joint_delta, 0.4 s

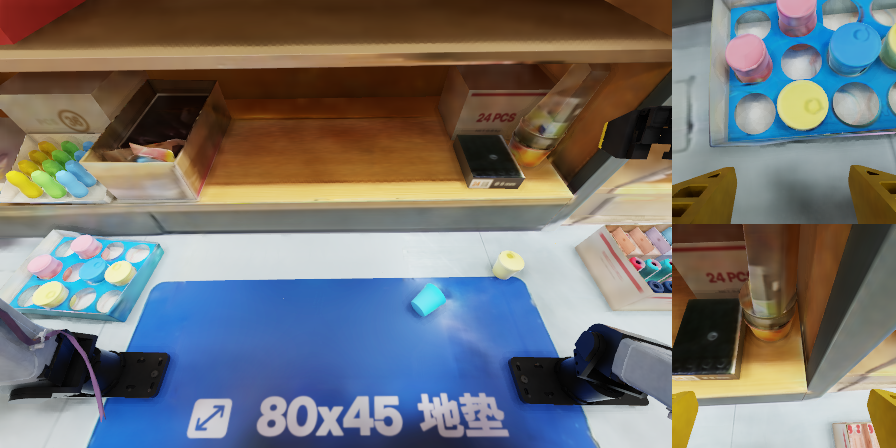R joints -19 52 64 -47 -15 -10, 275 -447 303, 82 -1 -57, -2 -100 0, 93. L joints 101 73 45 -73 38 112, 70 568 114, 63 -1 -78, -11 -99 -7, 61. Camera -82 -3 555, 60 2 -80, 1 -100 -1

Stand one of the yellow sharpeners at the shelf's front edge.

L488506486497505480499
